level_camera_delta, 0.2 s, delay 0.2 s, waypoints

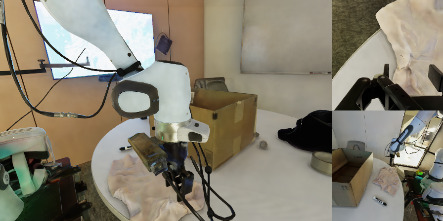R 4 344 369, -1 100 -1, -47 0 88, 61. Camera 444, -2 29 96, 100 6 0

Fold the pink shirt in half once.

R512534500501499497500
